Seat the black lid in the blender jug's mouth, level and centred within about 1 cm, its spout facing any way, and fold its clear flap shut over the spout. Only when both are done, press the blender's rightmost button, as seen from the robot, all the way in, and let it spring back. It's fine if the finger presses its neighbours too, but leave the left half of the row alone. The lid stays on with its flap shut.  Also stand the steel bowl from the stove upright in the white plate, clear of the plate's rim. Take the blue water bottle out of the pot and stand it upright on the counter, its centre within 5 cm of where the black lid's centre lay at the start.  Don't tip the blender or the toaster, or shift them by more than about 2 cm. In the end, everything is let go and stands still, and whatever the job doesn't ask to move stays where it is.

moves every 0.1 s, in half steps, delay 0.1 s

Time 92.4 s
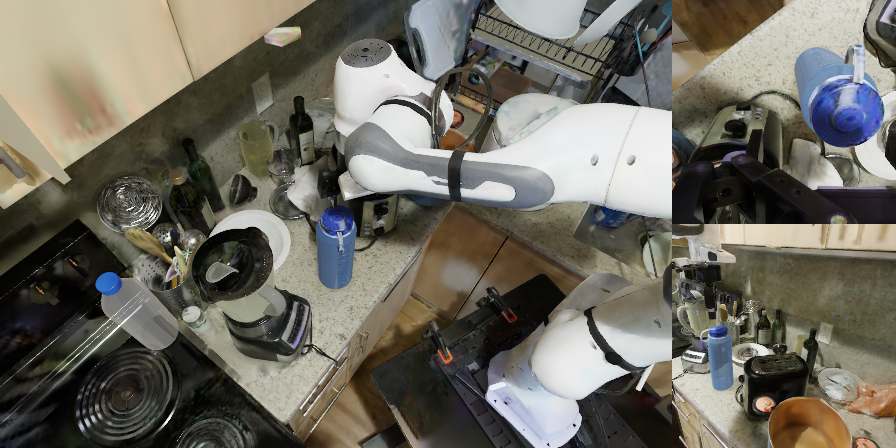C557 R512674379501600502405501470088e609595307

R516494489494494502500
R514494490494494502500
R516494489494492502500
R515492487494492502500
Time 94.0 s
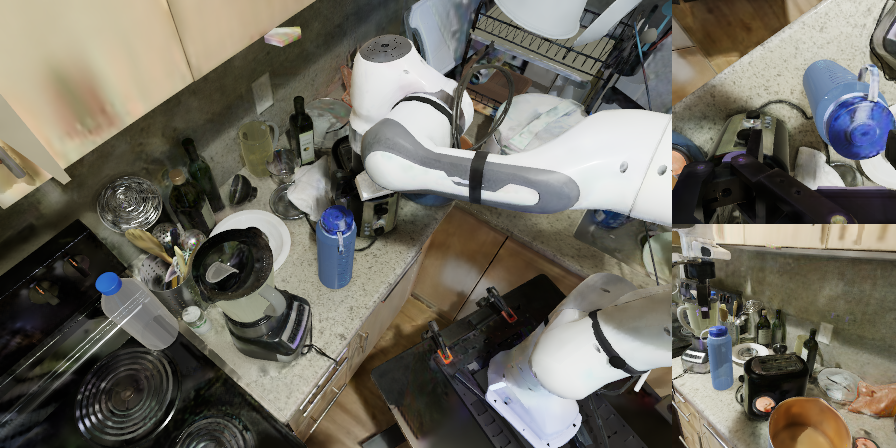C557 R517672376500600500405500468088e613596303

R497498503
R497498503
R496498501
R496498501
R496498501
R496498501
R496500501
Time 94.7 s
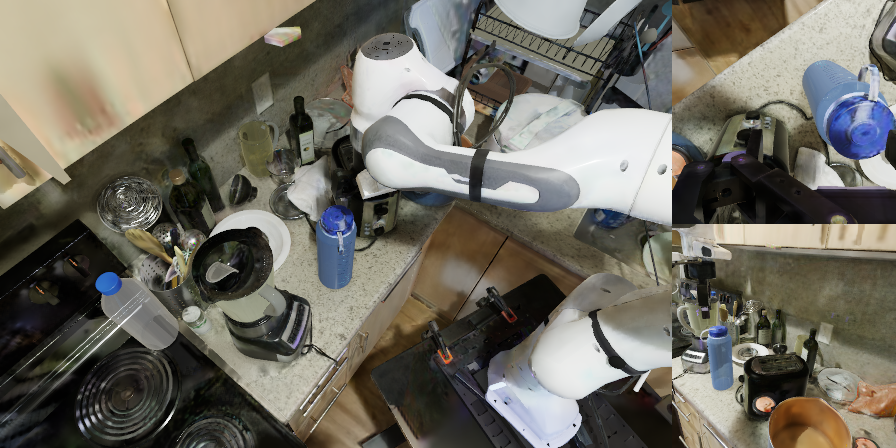C557 R517671376500600500405500468088e613596303

R496500501
R496502501
hold
hold
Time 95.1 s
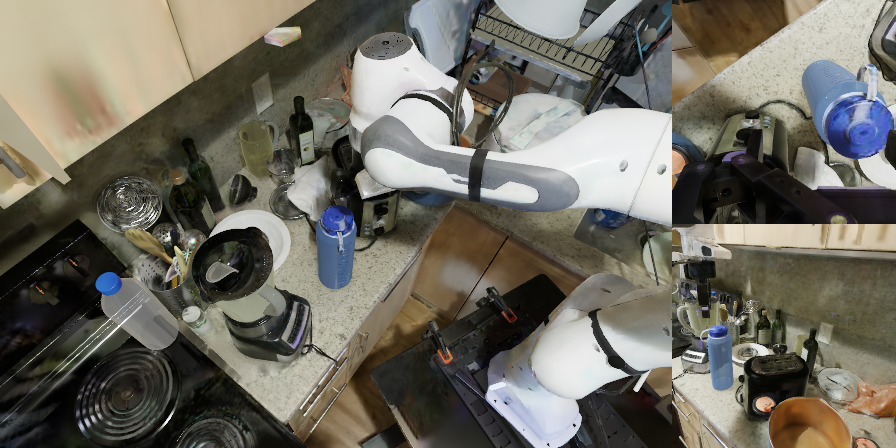C557 R517671376500600500405500468088e612595303

hold
hold
hold
hold
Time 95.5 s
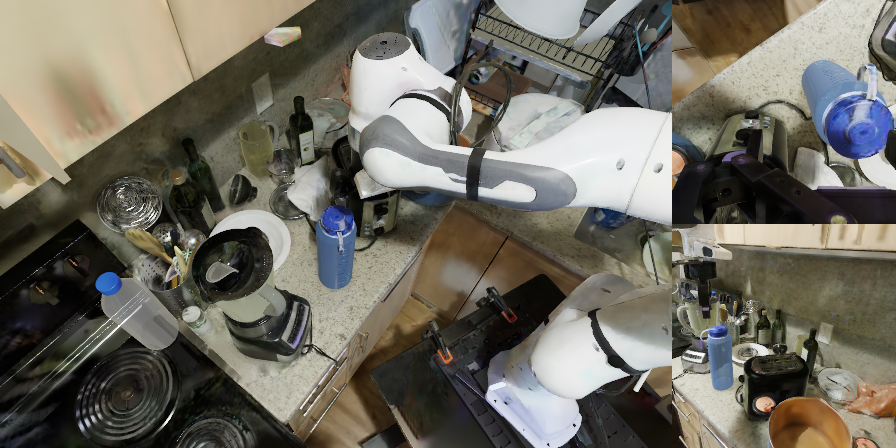C557 R516672376500600500405500468088e612595304

hold
hold
hold
hold
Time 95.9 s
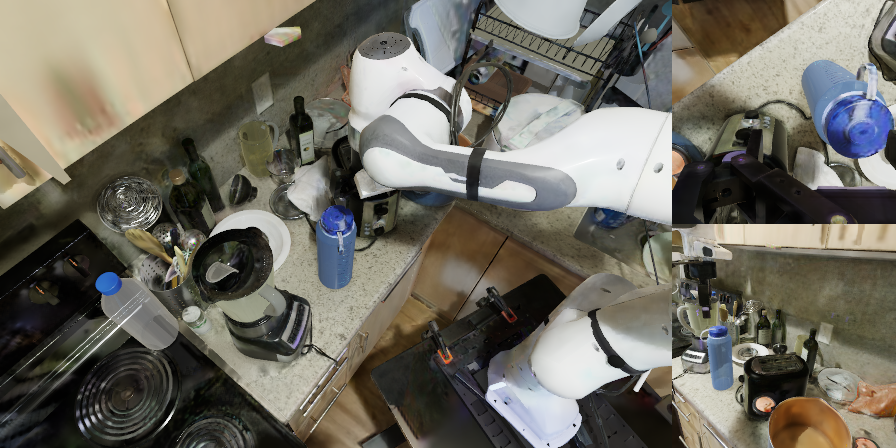C557 R516672376500600500405500468088e612595304

hold
hold
hold
hold
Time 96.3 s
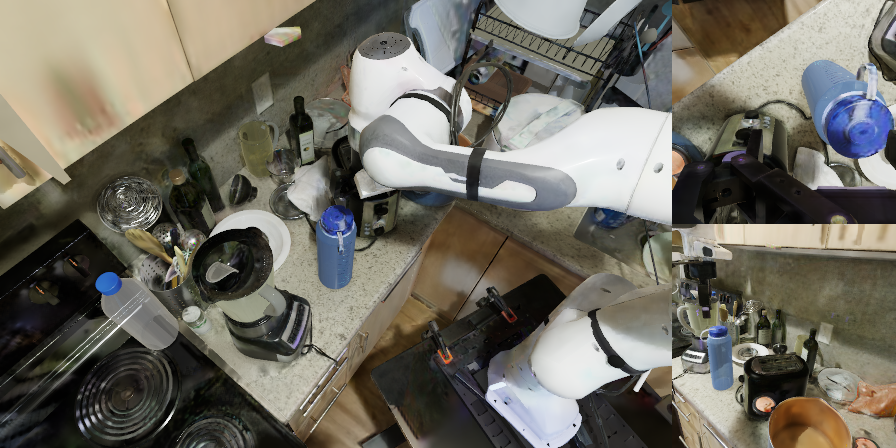C557 R516672376500600500405500468088e612595304

hold
hold
hold
hold
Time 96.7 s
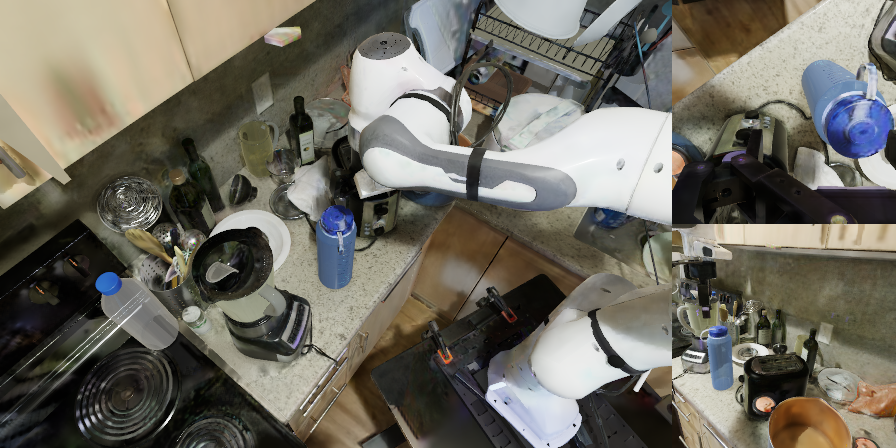C557 R516672376500600500405500468088e612595304

done
